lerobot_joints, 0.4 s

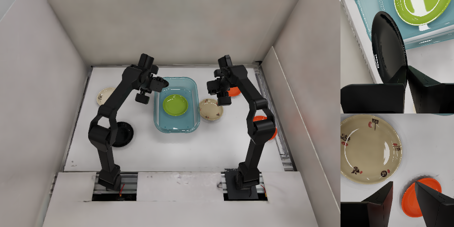R joints 11 114 102 -61 1 -84, 444 -226 139, 29 3 -96, 95 7 29, 27. L joints -22 109 103 -55 -2 89, 442 135 192, 46 -15 -87, -82 30 -48, 1. Camera -143 38 948, 49 0 -87, -1 -100 0
{"right_j1.pos": 10.6, "right_j2.pos": 114.2, "right_j3.pos": 102.1, "right_j4.pos": -60.9, "right_j5.pos": 1.5, "right_j6.pos": -83.6, "right_grip.pos": 31, "left_j1.pos": -21.8, "left_j2.pos": 109.0, "left_j3.pos": 102.6, "left_j4.pos": -54.6, "left_j5.pos": -1.8, "left_j6.pos": 88.6, "left_grip.pos": 2}

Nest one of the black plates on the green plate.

{"right_j1.pos": -1.9, "right_j2.pos": 116.2, "right_j3.pos": 94.7, "right_j4.pos": -45.6, "right_j5.pos": 0.9, "right_j6.pos": -87.9, "right_grip.pos": 32, "left_j1.pos": -36.9, "left_j2.pos": 112.8, "left_j3.pos": 99.9, "left_j4.pos": -44.8, "left_j5.pos": -7.9, "left_j6.pos": 77.1, "left_grip.pos": 0}
